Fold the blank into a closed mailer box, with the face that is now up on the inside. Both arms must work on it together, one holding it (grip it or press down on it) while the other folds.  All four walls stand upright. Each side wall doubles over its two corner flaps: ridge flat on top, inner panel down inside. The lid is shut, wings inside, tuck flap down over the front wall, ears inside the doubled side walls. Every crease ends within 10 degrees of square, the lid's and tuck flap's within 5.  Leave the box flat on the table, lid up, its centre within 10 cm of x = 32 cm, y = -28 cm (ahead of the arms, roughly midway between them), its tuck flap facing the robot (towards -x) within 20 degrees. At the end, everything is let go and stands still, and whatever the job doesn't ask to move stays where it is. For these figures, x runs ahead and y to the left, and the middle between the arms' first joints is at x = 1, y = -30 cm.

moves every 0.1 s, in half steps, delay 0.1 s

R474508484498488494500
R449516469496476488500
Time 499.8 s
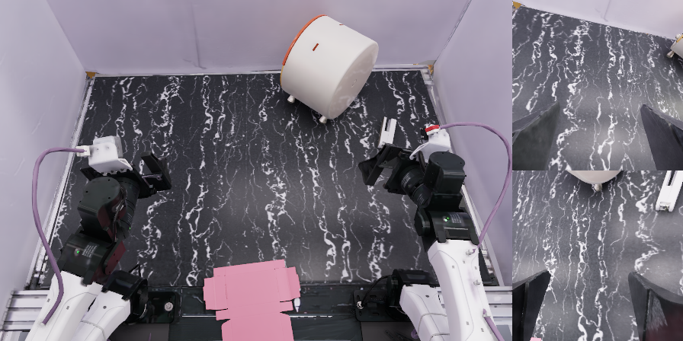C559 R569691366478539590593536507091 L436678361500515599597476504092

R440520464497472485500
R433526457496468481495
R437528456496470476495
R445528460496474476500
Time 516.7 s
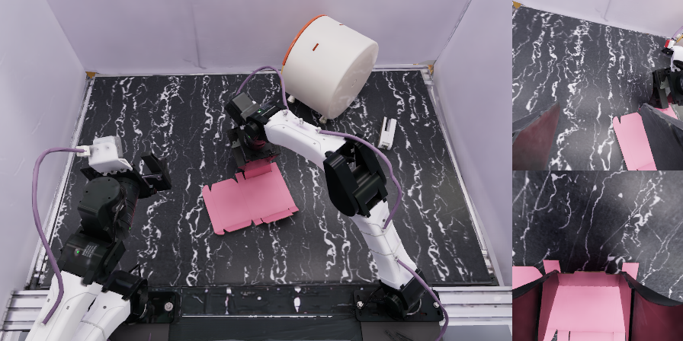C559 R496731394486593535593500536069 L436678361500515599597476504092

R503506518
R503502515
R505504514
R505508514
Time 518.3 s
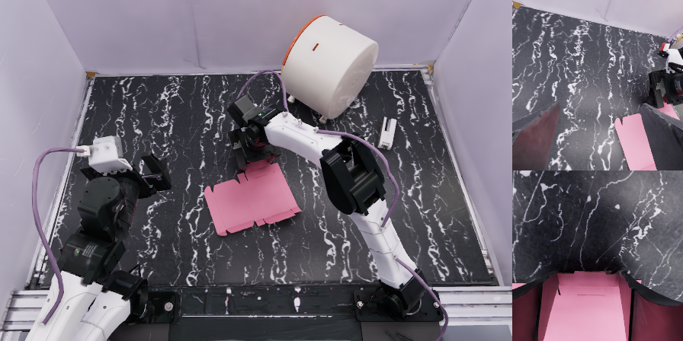C559 R497736396486592535593500536069 L436678361500515599597476504092

R494494502
R494494502
R496494501
R496494501
R496494501
R497494502
R497494502
R497494502
R497494502
R497494502
R497494502
R497494502
R497494502
R497496502
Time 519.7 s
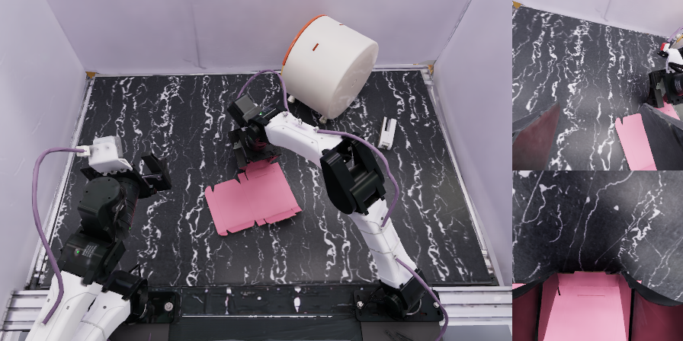C559 R497736396485592536593500537069 L436678361500515599597476504092

hold
hold
hold
hold
R502500499500502500524
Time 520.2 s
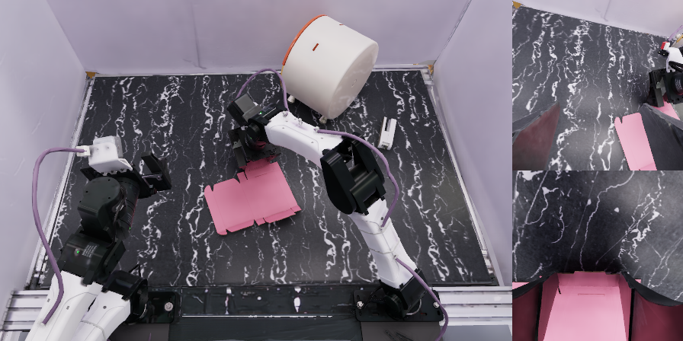C559 R496735397485592536593501537069 L436678361500515599597476504092

R500500497500502500524
R502500499500502500521
hold
hold
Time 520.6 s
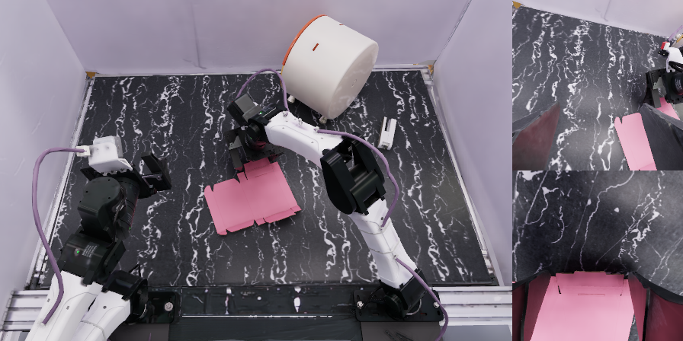C559 R496735397485592536593501537091 L436678361500515599597476504092

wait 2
R502470499 L527512501493498500495
R502440499 L554524501487494502495
R502412499 L577534502480492502500
R527418486503504500494 L573534503478482503495
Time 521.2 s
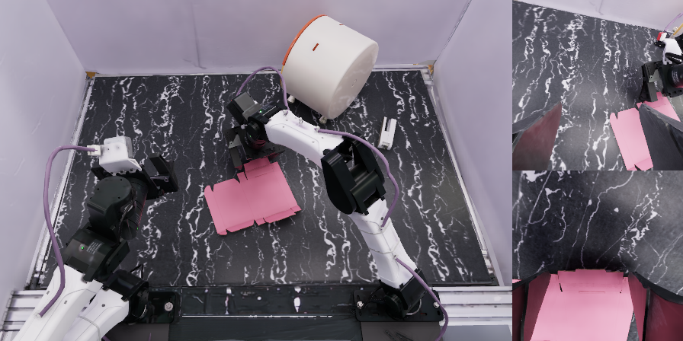C559 R496732397485592537593501537091 L444681361504520598597478501088

R560442468503508498494 L553522507481472501495
R589466450502510496495 L548512506484468499500
R601470456506514498493 L551512503484470499494
R597468474514516502493 L556516503483472500495
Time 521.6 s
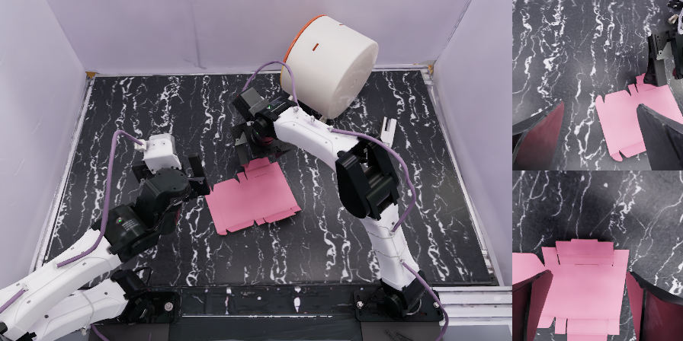C559 R502725392486592536593500536085 L458689362499534594598483507082

R591470480517516503495 L557518502483474500500
R588474480518516505493 L557520502483474500495
R587476478517514503493 L559524498484476501495
R589478477517514503495 L559526498482478503500
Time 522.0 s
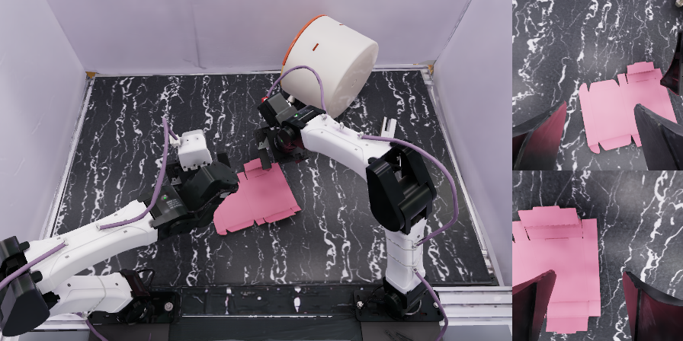C559 R516721386487590542596500530076 L471694363492545589598486516075

R589478477516514501492 L559526498481478504494
R589480474516514501493 L559526498482480505495
R591482473514512500495 L561526496482480505500
R593486472514512500493 L560530492480482507495
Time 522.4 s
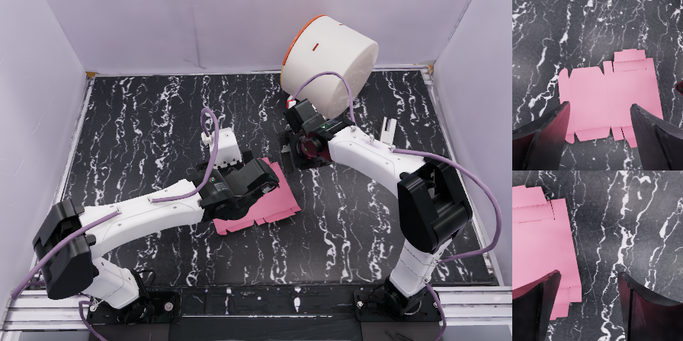C559 R528718382488587548597501523067 L484700363486554583596488524069

R594486471513512498493 L560530492479484508495
R593490469515510497495 L561532489476486507500
R594490466514510495492 L561532486474486508494
R594492466512508496493 L563534485472486509494
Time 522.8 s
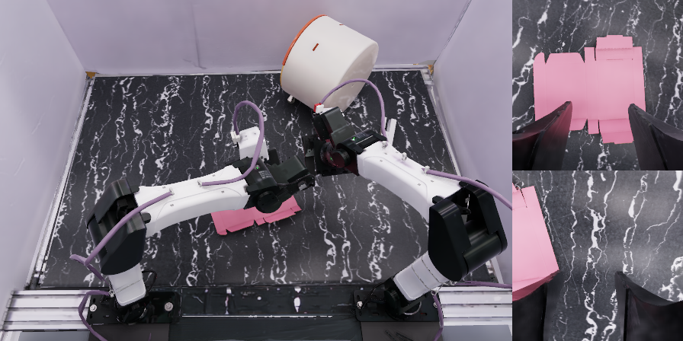C559 R541714377489583554599502516059 L498705365481561577595491531063

R594492466511508495495 L562534484471488511500
R594496466509508496493 L530542484478490510500
R590500461509506496493 L497544485484494511500
R583502462507504495495 L472542485491496511500
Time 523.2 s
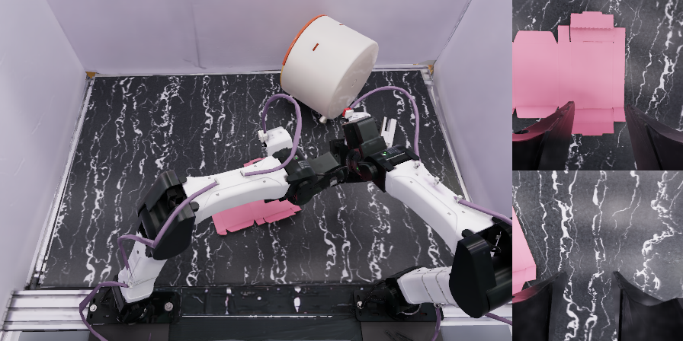C559 R555711372494579561600502508050 L510711365478569569593495536058

R557506470 L472530491494498509500
R545508474500498497493 L477530494496498508500
R539516473498498497493 L484522499
R541522469496498498494 L484520501
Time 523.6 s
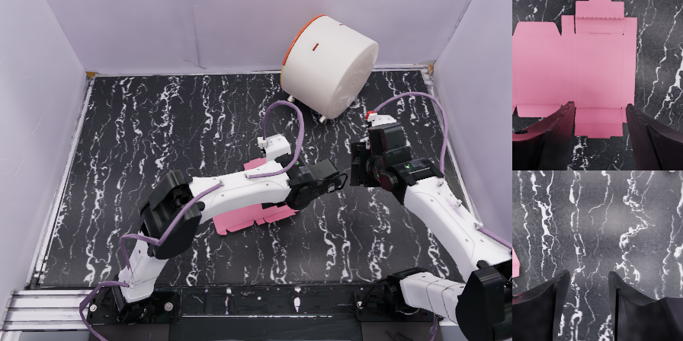C559 R564708369496575566600502504044 L509717364476570567593498536058

R538518471 L481522501497498507500
R528518473495496496500 L478522500499498508500
R523522474493496497500 L478520500499498508500
R521526473492496496500 L478518500499498508500
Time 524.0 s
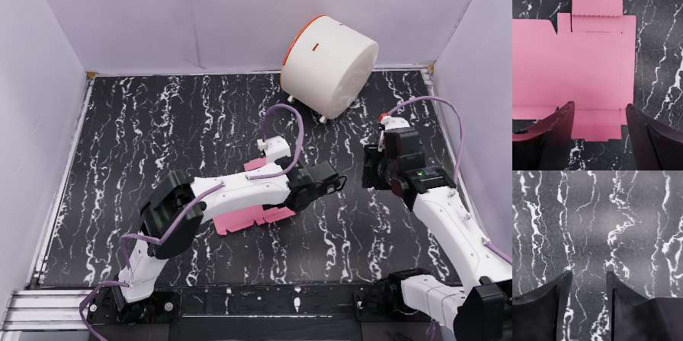C559 R570706368497573568600502502040 L509719364477570567593496536058

R522526472492498496500 L480518502497498509500
R521526473492498496500 L477516502497498509500
R519524475493498497500 L477518502497498509500
R516526477491496497500 L476516500497498509500
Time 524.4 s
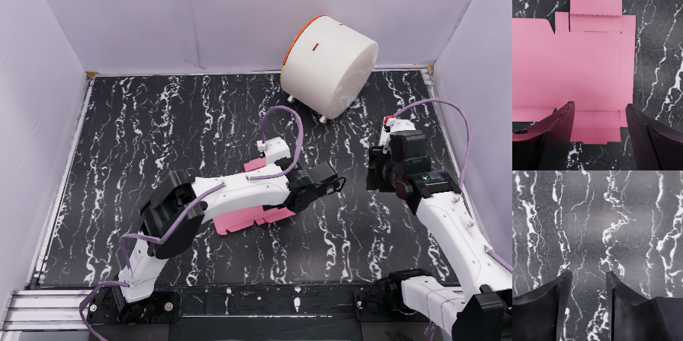C559 R572706366498572569600502501040 L509720365477570567593495536058

R510528479491496497500 L477514499495500511500
R505528479489494498500 L479512498496500512500
R503528481489496498500 L476510497496500512500
R505528482491496497500 L476510497496500512500
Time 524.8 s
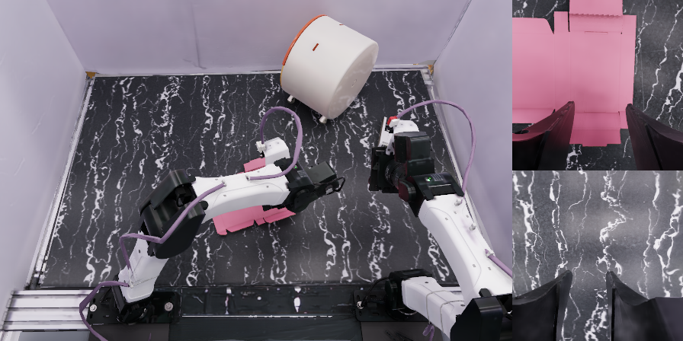C559 R573706366498572569600502501040 L509721365478570567593495537058

R505528482491496497500 L476510497496500512500
R504524485491496497500 L478508496496500512500
R502516489494498499500 L479506498497500509500
R500506497 L483504497499500508500
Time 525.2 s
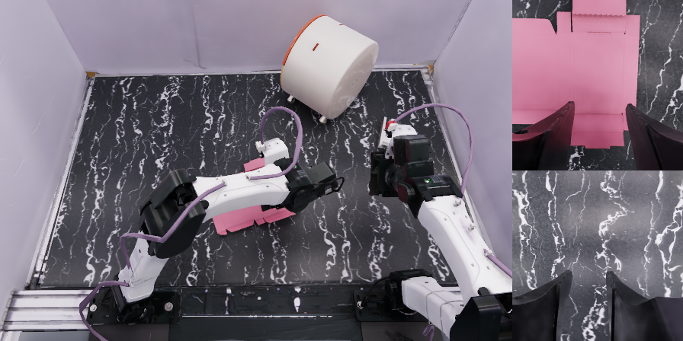C559 R574709364498575566600501502040 L508722365476571567593497537058

L489502498
L496498501
L500496500
L501496502
